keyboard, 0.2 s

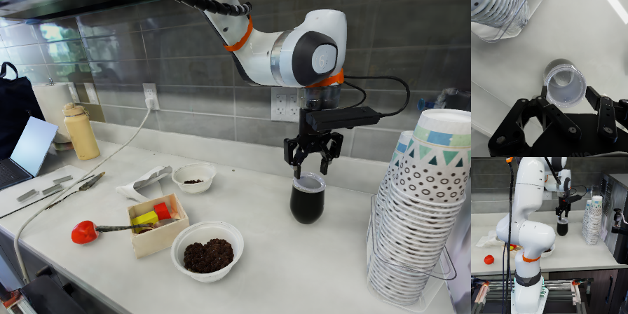R 175 284 509, 0 100 -1, -97 0 -23, 65. Camera 425, -2 41 91, 100 4 0

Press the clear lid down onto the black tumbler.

> f3 e5 x1
